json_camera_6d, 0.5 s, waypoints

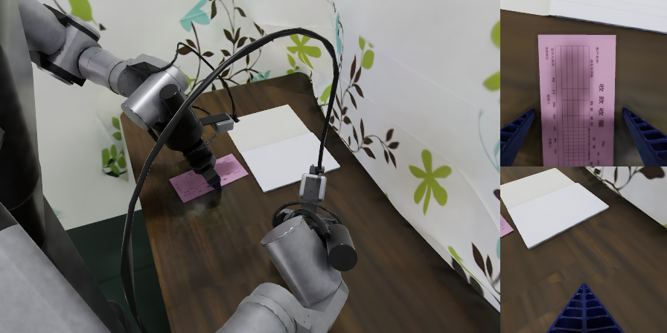R 120 103 787, 16 -18 97, 98 14 -13, 0. L -100 19 939, 30 52 80, 52 61 -60, 103. Camera 702, 0 -69 -72
{"right": {"position": [0.120, 0.103, 0.787], "rotation": [0.111, -0.973, -0.200, 0.981, 0.139, -0.132], "gripper": 0.000}, "left": {"position": [-0.100, 0.019, 0.939], "rotation": [0.800, -0.593, 0.086, 0.519, 0.613, -0.595], "gripper": 0.103}}

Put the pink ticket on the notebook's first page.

{"right": {"position": [0.120, 0.103, 0.787], "rotation": [0.111, -0.973, -0.201, 0.981, 0.140, -0.132], "gripper": 0.000}, "left": {"position": [-0.101, 0.019, 0.941], "rotation": [0.804, -0.587, 0.092, 0.519, 0.618, -0.591], "gripper": 0.080}}
